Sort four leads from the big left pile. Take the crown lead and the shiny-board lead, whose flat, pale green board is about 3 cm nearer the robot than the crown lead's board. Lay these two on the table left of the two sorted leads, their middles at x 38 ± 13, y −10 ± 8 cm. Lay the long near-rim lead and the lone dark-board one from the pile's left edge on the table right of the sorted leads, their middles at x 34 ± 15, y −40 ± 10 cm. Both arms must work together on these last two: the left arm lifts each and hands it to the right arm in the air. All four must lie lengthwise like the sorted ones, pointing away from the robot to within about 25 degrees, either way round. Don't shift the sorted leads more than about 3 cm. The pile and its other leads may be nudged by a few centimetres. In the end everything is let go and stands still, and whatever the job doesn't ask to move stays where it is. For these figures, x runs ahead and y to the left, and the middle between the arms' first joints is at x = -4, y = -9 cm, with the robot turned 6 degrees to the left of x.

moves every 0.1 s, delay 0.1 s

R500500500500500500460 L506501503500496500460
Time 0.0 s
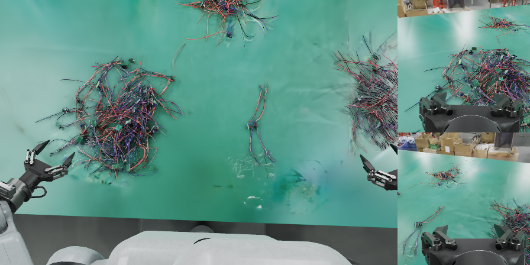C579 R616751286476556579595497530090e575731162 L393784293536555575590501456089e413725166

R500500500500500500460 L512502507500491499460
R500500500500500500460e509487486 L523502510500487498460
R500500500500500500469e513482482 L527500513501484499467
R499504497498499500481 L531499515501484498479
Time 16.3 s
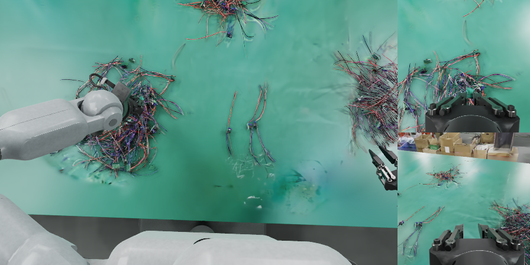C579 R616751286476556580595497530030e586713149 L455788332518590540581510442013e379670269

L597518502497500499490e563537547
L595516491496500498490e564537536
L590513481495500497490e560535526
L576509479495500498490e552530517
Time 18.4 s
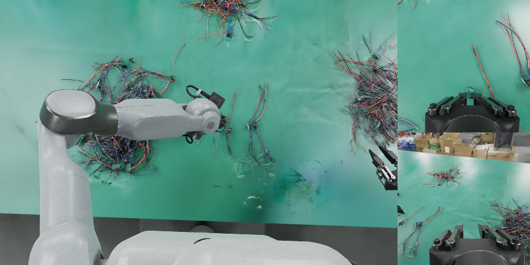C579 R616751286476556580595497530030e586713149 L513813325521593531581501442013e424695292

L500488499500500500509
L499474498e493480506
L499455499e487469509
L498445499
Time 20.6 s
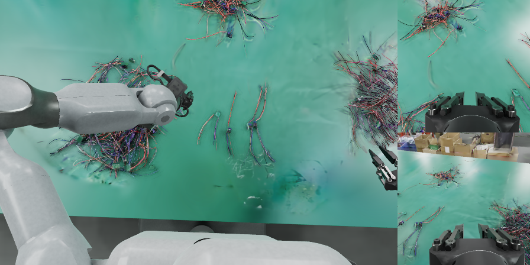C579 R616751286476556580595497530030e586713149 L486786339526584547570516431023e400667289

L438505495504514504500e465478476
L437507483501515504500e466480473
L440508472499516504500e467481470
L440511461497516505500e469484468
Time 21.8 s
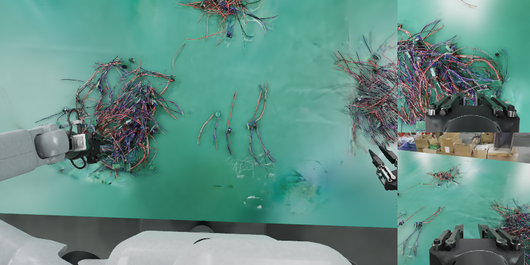C579 R616751286476556580595497530030e586713149 L427798290537592510509507401023e369652255

L487504468495505500500e493500485
L493502480497503500500e496500491
L497500493e498500496
hold
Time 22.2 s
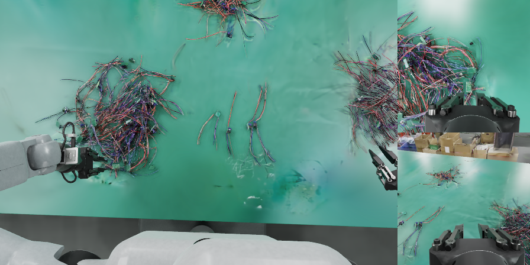C579 R616751286476556580595497530030e586713149 L423799279537593502502501400023e366652250

hold
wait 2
L502509500
L505517501
L507522501
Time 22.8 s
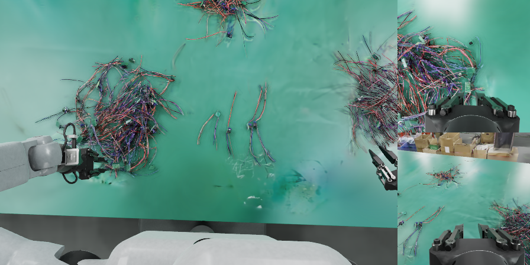C579 R616751286476556580595497530030e586713149 L423801278537593502503501400023e367653251

L508523501
L507522501
L507519501
L506515502
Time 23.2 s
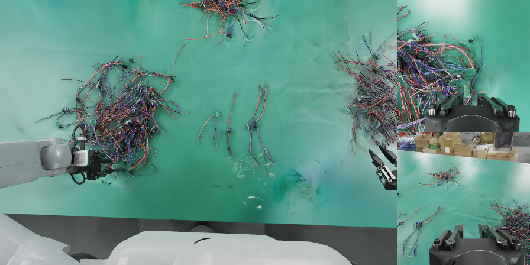C579 R616751286476556580595497530030e586713149 L426810278537593502503501400023e371659260

L505512501
L503507501500500500477
L501502501500500500477
L501500502500500499486
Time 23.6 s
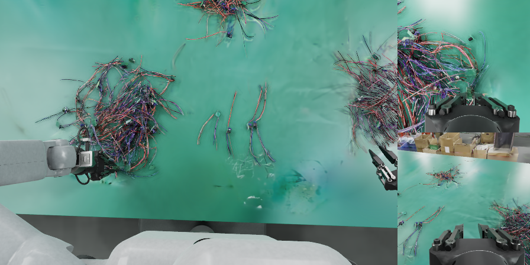C579 R616751286476556580595497530030e586713149 L427814278537593502503501400013e373662263

L501500502501500499490
L500500502501500500490
L500500501500500500490
L501487500
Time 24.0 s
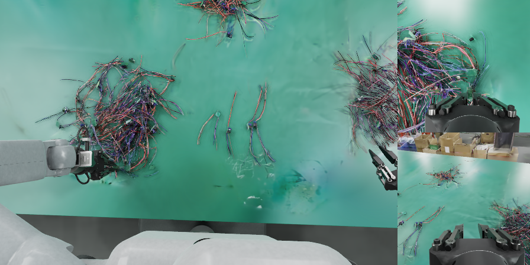C579 R616751286476556580595497530030e586713149 L427814279537593502503501400011e372661262

L501475501
L501458501
L501448500
L504446502
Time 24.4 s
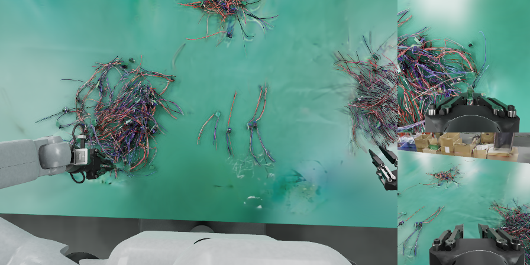C579 R616751286476556580595497530030e586713149 L427802279537593501502500400011e369655255

L504450501
L503471501
L503490501
hold
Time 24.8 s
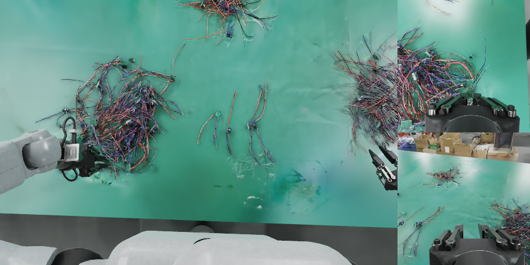C579 R616751286476556580595497530030e586713149 L427787279538593502503501400011e363648240

hold
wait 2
L498500503500500501490e502499504
L494500513500501503490e506495515
L490500528501503507490e513490529
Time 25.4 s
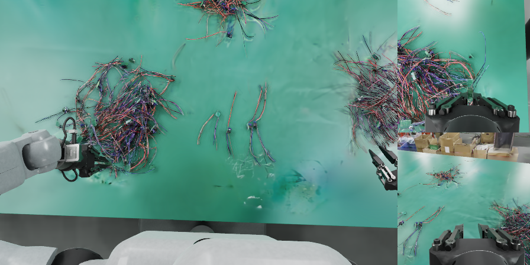C579 R616751286476556580595497530030e586713149 L427787279537593501502501400011e364647242

L491500542502504509490e520488543
L503500551503505509490e529490553
L520502557503507508490e537495560
L544505558503509505490e546503565
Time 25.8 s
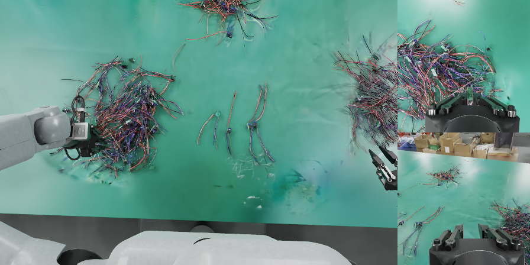C579 R616751286476556580595497530030e586713149 L427787296526597502497503400011e373644259

L568508553503509502490e554512565
L590511541501509499490e559520560
L608512524499509495490e562528553
L616512509498507493490e561533543
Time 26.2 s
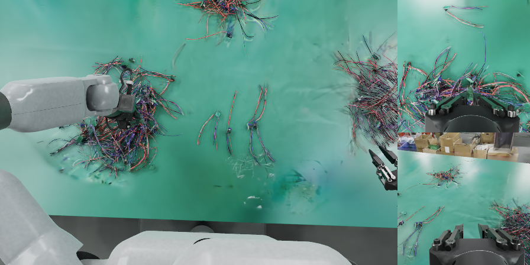C579 R616751286476556580595497530030e586713149 L456790314524597500485504401011e394648284

L613510495497506492490e557534533
L601507486496505492490e550531524
L578503484496503493490e538525515
L548501489498502495490e523515508
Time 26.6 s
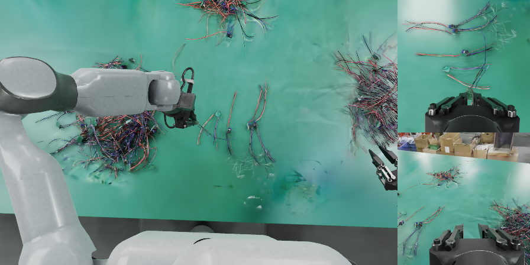C579 R616751286476556580595497530030e586713149 L497793311534594493477501403011e415660297

L519501497e509507503
L505501500
L502500501
L502499501
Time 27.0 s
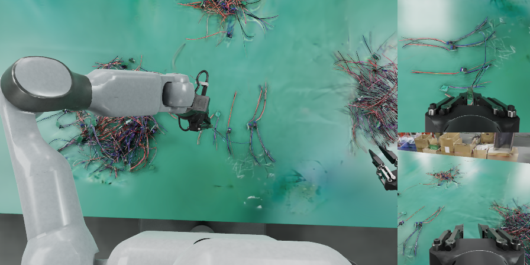C579 R616751286476556580595497530030e586713149 L505793310537593492476501403011e419663298

L502499501
L502500501
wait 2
R497503501e501501501
R490511505499499501500e500504503
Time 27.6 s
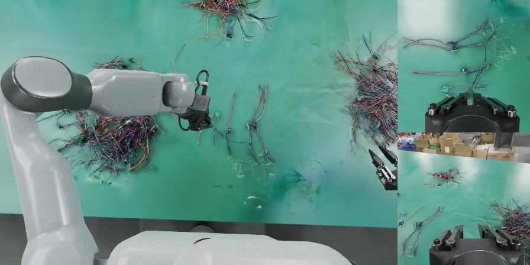C579 R616751286476556580595497530030e586713149 L505793310537593492476501403011e419663298

R478523510498497502500e499508507
R466532515497496503500e498512510
R454539519497494503500e497515513
R441543521497492503500e495518515
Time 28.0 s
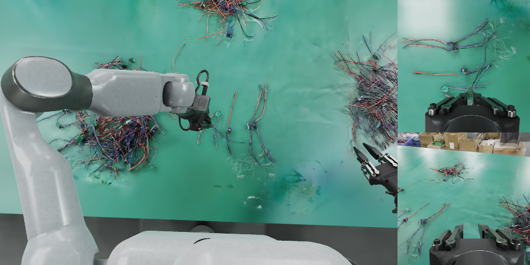C579 R607761290472558577594500534030e586716152 L506793310537593492476501403011e420663298

R430544523498491503500e494520518
R420541525498490503500e494521520
R411537524499488502500e494522522
R406531522500486501500e494521524
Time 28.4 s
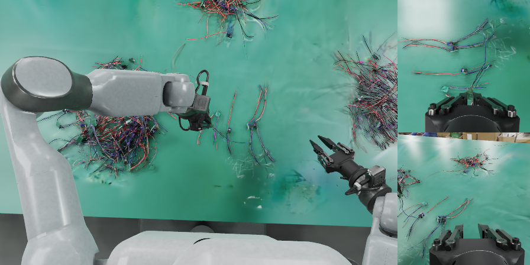C579 R580779299462560570589503546030e584724158 L506793310537593492476501403011e420663298

R404524519501486501500e494520524
R405517516502486501500e495519524
R408511511503486500500e495517524
R416506507504486499500e495515522
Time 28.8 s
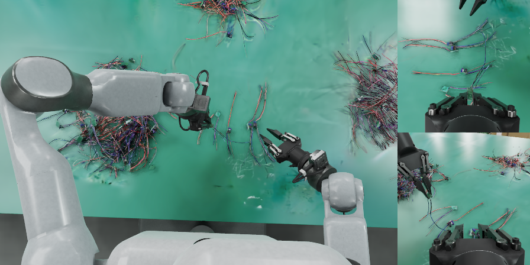C579 R544788306450560563579502561030e582731167 L506793310537593492476501403011e420663298

R426501504504488499500e495513520
R439499502504490499500e496510517
R454498500503492500500e497507512
R472498500502495500500e498504508
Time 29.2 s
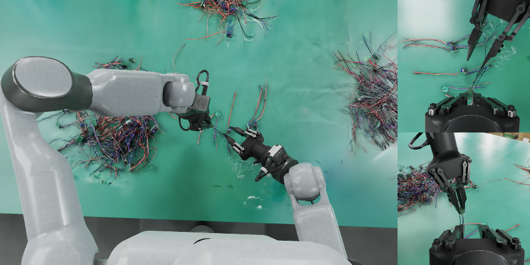C579 R517789307442558557568497573030e581735174 L506793310537593492476501403011e420663298

R489499501e499502503
R496499501
hold
hold
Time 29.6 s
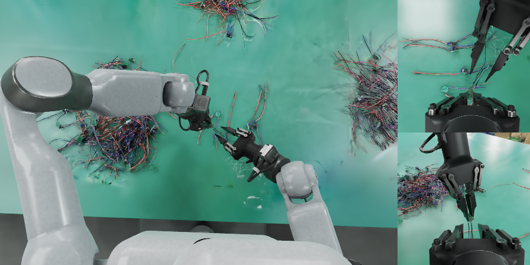C579 R512789307440557556566496575030e581736176 L506793310537593492476501403011e419663298

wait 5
L500493500
L500487499
L499481500
L498481500
L499484500
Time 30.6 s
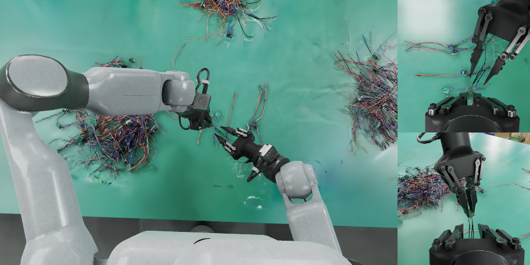C579 R512789307440557556566496575030e581737176 L506788310537593492476501403011e419660298

L499488499e502486500
L498494499e503490500
L498499500
L498501499
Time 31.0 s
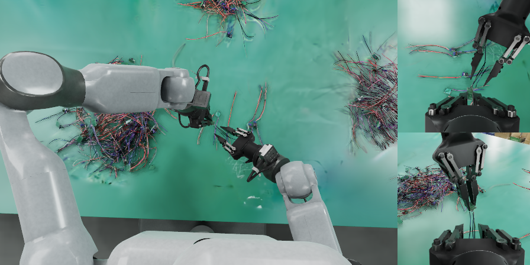C579 R512789307440557556566496575030e581737176 L506784310537593492476502403011e418656298

hold
hold
R500500500500500500470
R500500500500500500470
R500500500500500500480
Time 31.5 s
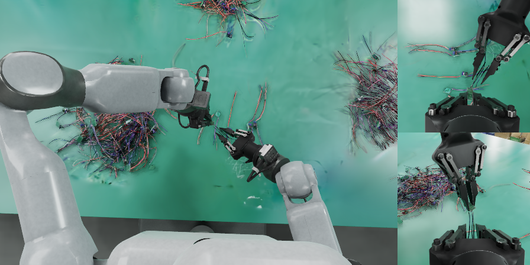C579 R512789307440557556566496575015e581737176 L506785310537593492476502403011e418656298

R501500500500500500490
R501500500500500500490
R501500500500500500490
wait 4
L500500499500500500521
L500500499500500500521
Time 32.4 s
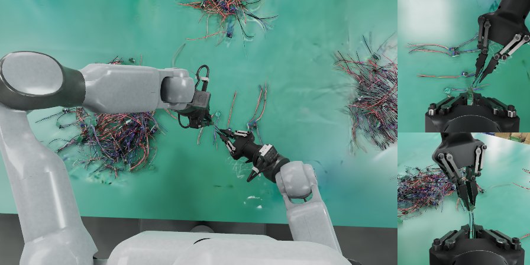C579 R512789307440557556566496575011e581737176 L506784310537593492476501403012e418655298

L497488501500499500517
L494476503500499500505
L492464505e491469493
L492459504e490464491
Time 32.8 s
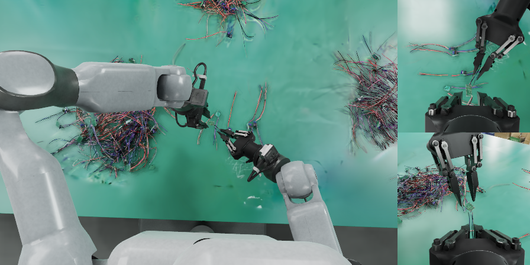C579 R512789307440557556566496575010e581737176 L504779310537593492477500403029e416651296

L494474504
L498491501
hold
hold
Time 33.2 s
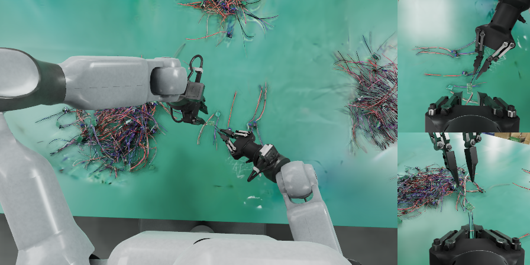C579 R512789307440557556566496575010e581737176 L502770310537593492476501403030e414643294

hold
hold
R500500501501501500490e499499498
R504500504501504501490e499498495
R509500507502508502490e499497492
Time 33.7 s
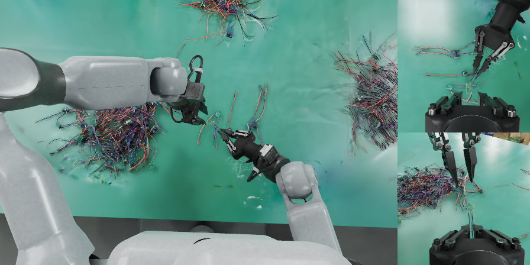C579 R513789308441557557567495574010e581736176 L502770310537593492476501403030e414643294

R516500511503511502490e498495489
R524503511502515503490e498494486
R532503512502518503490e498492484
R539506509502521502490e498491482
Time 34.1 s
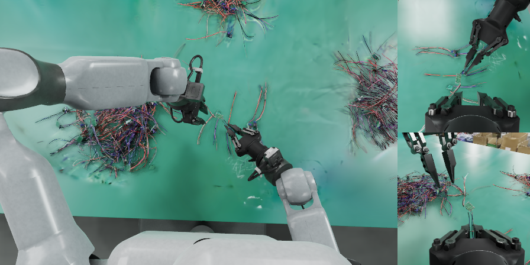C579 R520788312450552569579495561010e580734171 L502770310537593492476501403030e414643294

R547508507501523502490e498489481
R553511501500524502490e498489480
R559514496499526501490e498488480
R562517488498527501490e498487480
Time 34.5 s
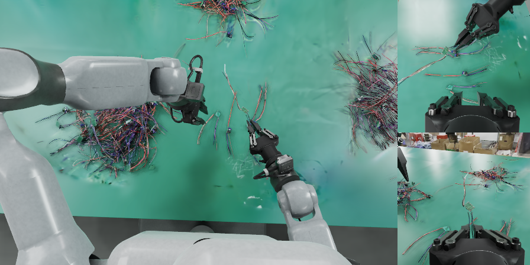C579 R540791315474549583595497531010e580730165 L502770310537593492476501403030e414643294

R562519481497526501490e498487481
R561520475496524500490e498487482
R558519471495523499490e498488484
R551518470495521499490e499489487
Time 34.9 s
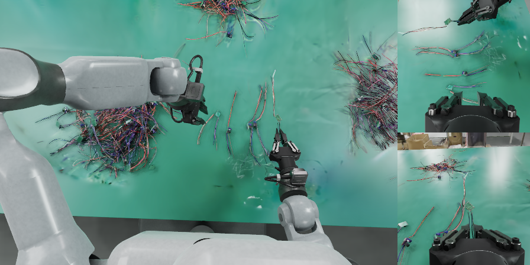C579 R565797308505552585600498496010e579726158 L502770310537593492476501403030e414643294

R541515472496517499490e499491489
R531512477497512499490e499493492
R519507485498507499490e499495494
R509503493499503500490e499498497
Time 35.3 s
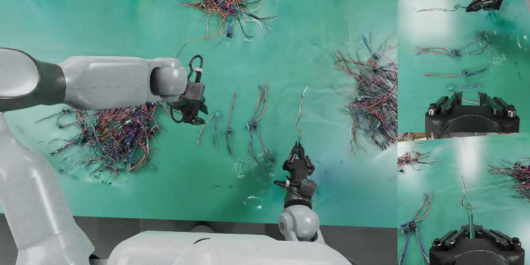C579 R580803298523556579597496475010e579722154 L502770310537593492476501403030e414643294

R504501498
R502500500
hold
hold
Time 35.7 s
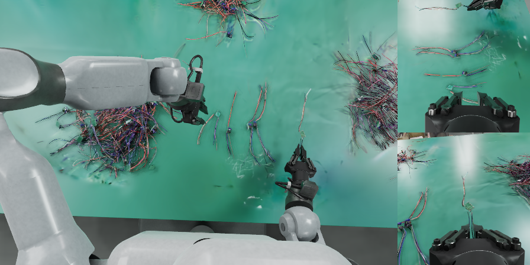C579 R581803296524557579596496474010e579722153 L502770310537593492476501403030e413644294

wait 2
L488505510499496500500e495501498
L454518533498486500500e478506492
L402535559497473500500e456513481
L348550566497463501500e440519470
L391535539498475502500e462512479
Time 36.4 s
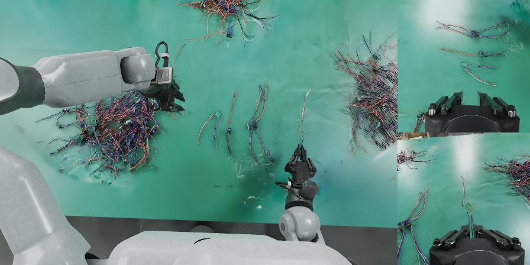C579 R582803296524557579596496474010e579722153 L477778325540592499501498400030e403646289

L370537523499474503500e462513473
L336539510500469502500e453516462
L354536502499475506500e462514468
L375527482499480506500e472512471
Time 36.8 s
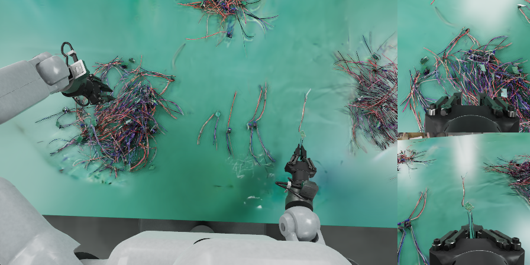C579 R582803296524557579596496474010e579722153 L420794334534593513541497409030e384652276

L384517478502481504500e473510470
L398518474500484506500e478508475
L450510481499493503500e491505488
L487500500e498502498
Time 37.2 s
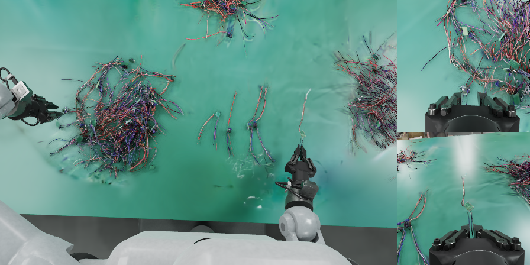C579 R582803296524557579596496474010e579722153 L382800326526595520560500420030e375655266

L488502496
L499501498
hold
hold
